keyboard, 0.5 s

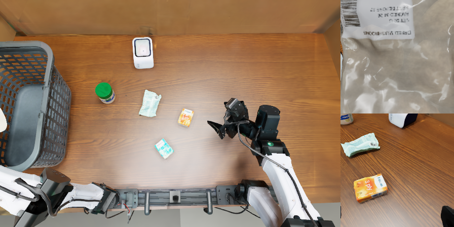R 193 746 256, -64 48 60, 68 0 73, 96. L -494 474 203, -30 67 68, 95 13 29, 96. Camera 896, 2 95 32, 100 -2 0

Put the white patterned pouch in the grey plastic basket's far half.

L> a37 f125 w30 k13 e6 l8 x5
